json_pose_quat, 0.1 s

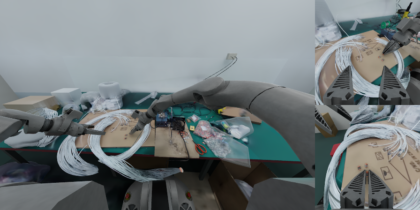R 402 225 44, 6 63 -77, 98 -17 -7, 8. L 333 420 144, 61 -36 -71, -50 -87 0, 119. Base. Camera -129 24 586, 88 -2 -47, -2 -100 1
{"right": {"position": [0.402, 0.225, 0.044], "rotation": [0.240, -0.727, -0.598, -0.237], "gripper": 0.008}, "left": {"position": [0.333, 0.420, 0.144], "rotation": [0.101, 0.893, -0.238, 0.370], "gripper": 0.119}, "base": [0.000, 0.000, 0.000]}

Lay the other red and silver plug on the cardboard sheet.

{"right": {"position": [0.402, 0.225, 0.041], "rotation": [0.241, -0.727, -0.598, -0.237], "gripper": 0.005}, "left": {"position": [0.333, 0.419, 0.144]}}
